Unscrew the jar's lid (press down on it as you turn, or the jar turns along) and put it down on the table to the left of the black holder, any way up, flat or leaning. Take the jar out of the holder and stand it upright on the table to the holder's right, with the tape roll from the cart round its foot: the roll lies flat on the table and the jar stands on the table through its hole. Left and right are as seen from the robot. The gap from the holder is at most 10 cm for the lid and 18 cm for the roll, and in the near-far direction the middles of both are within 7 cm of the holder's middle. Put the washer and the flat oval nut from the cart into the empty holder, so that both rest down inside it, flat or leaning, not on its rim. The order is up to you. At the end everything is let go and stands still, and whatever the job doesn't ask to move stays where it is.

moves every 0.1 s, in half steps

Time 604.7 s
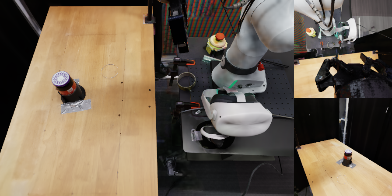C564 R525590328533593485489488401087e620516359

R500518507504510500500
R500534516510522497500
R498566532519542496491
R497592546526558496491
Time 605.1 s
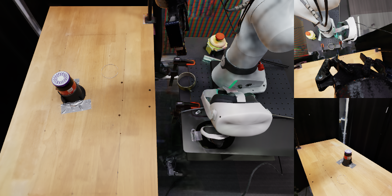C564 R525595330533593485478493403082e620516358

R497612558534570494486
R499624564536576495494
R501626567538580494488
R501626567540582493494
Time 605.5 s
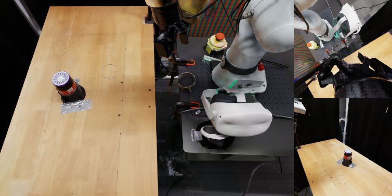C564 R525613338532594488444509418069e618516353

R501626567540582493487
R499626568540582493492
R499626568540580493487
R498626567539580491494
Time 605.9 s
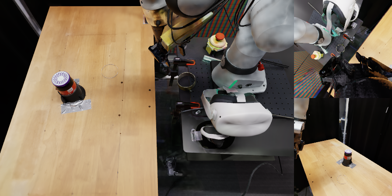C564 R526631347532595493416524451055e611514348

R501634564539580491489
R505642562538580489494
R517654553532568490490
R526662543524558490500
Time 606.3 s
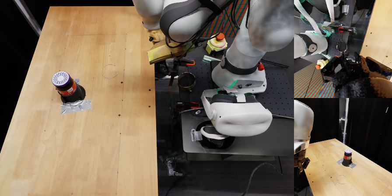C564 R527652356533594497406532490044e595511347

R530648526516540492500
R531632512510526494500
R520586502504514495500
R508550498501508497500
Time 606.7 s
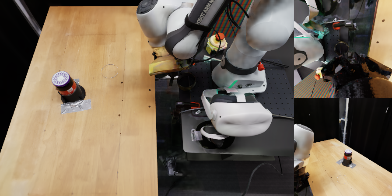C564 R532670359536593498407536504042e576511354

R497520499
R490506503
R490500506
R490498506
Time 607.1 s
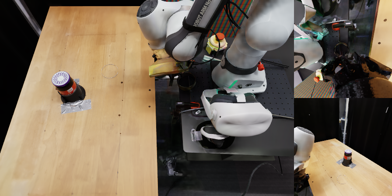C564 R533671358536593497407536505042e573511355

R493500504
R495500503
hold
hold
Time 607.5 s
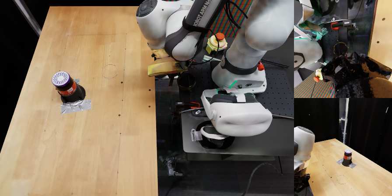C564 R532671359535594498407535506042e572511356

hold
hold
R510526501
R519550505
R528566504
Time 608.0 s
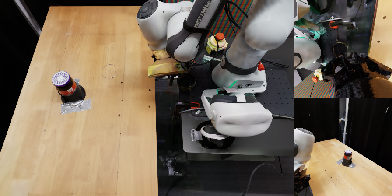C564 R532674360534594499406534506042e569512357

R535572500
R531566498
R528558497
R520540498497502499460
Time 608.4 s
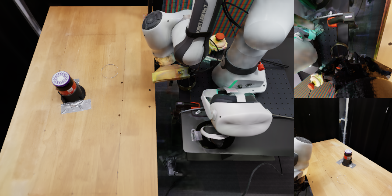C564 R536683359535594498406535505040e559515364

R512524500499502498460
R505510501499502498461
R502502503500502500471
R500500504500500500481
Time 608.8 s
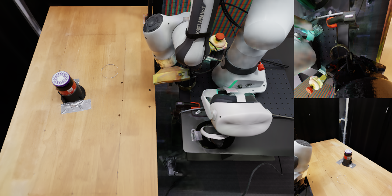C564 R536685359535594497407535506007e555517367

R503500505500500500491
R503500505
hold
hold
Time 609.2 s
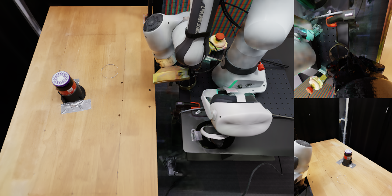C564 R536685360535594497407535507004e556517366

R491470501
R479440501
R461402505
R446370511
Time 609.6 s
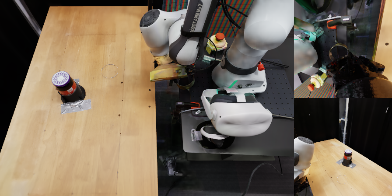C564 R533680359535593495407536507004e561515363

R415368521505496504496
R393376524504496507496
R370408524502498508496
R355438522500498507496
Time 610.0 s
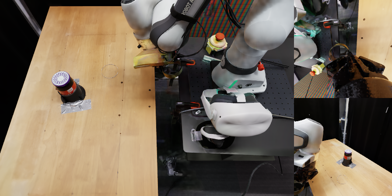C564 R515663363529596499404529507004e572511356

R343464526499500505496
R336480533498500504496
R332492535497504502496
R327498534496504500496
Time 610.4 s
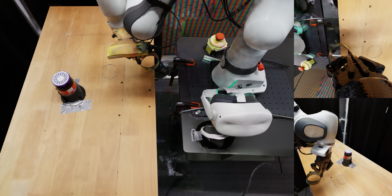C564 R490658367521598500402521505004e564514362

R326498532496504500496
R323496531498504501496
R322494530499504503496
R320492526499504503496
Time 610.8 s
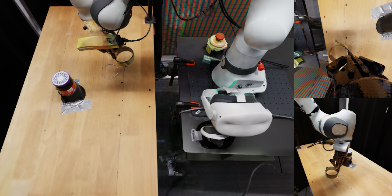C564 R465657373516599500401516505004e549520370

R319492524499504503496
R317490525500504504496
R317490525499504505496
R315490527499502505496
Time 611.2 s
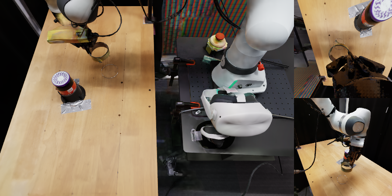C564 R439654378510600500401510506004e536531375

R318498527499502505496
R318508527500502504496
R347546521499502503496
R374582519499500503496
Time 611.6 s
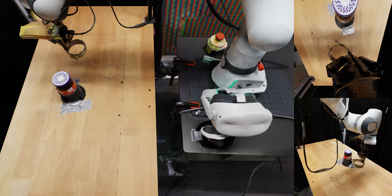C564 R415656382504600500400504507004e524545376

R423608511
R460618507
R480600502
R487576501
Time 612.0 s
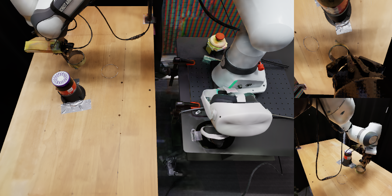C564 R411675383506600500400506507004e516558377

R488548500
R490528499
R490518499
R490516499
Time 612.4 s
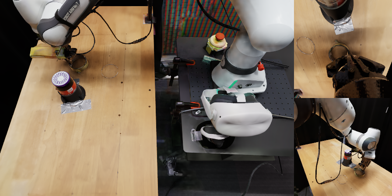C564 R411681383506600500400506507004e514562377

R490510499499500503530
R490508499499500503530
R490508499498500501529
R490504499498500501519
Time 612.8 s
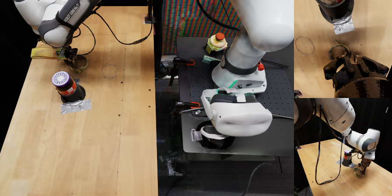C564 R411682383506600500400506507029e514563377

R489498497498500501509
R489496497
R491496496
R493498497
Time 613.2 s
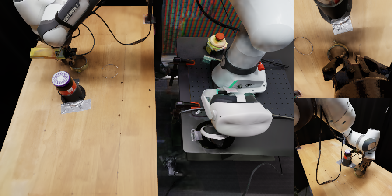C564 R410682383505600500400505507033e514564377

hold
hold
R503500498
R505498497
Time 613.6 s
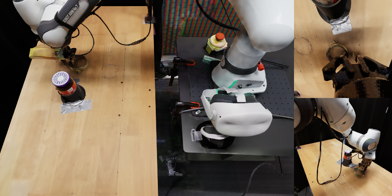C564 R409682383504600500400504507033e513564377

R505498497
R505498497
R505498497
R505498497
R503496498
R503462498
R502428496
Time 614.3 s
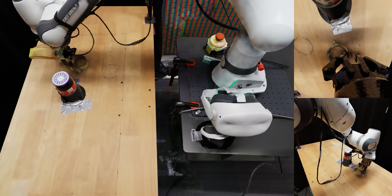C564 R409681383505600500400505507033e514563377

R510380482498504501509
R521344469499506503509
R541334440502512503526
R565338417504518502519
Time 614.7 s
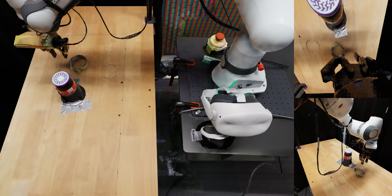C564 R407661378502600498400503509050e518553374

R581358393504524502534
R589374379504528502525
R580412366505526501523
R568444357505522501513
